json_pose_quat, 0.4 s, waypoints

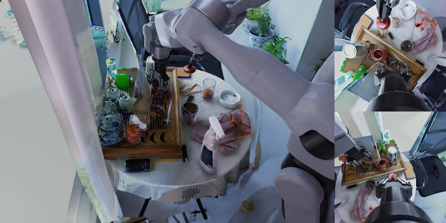R 596 -75 178, 37 21 -91, 50 -87 0, 12. L 600 107 137, 2 6 -100, -97 24 0, 53. Camera -17 713 974, 46 -49 -74, -73 -69 0
{"right": {"position": [0.596, -0.075, 0.178], "rotation": [0.054, -0.944, -0.252, -0.208], "gripper": 0.012}, "left": {"position": [0.600, 0.107, 0.137], "rotation": [0.026, -0.616, 0.787, 0.018], "gripper": 0.053}}

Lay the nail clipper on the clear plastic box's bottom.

{"right": {"gripper": 0.005}, "left": {"position": [0.595, 0.106, 0.075], "rotation": [0.027, -0.609, 0.792, 0.023], "gripper": 0.054}}
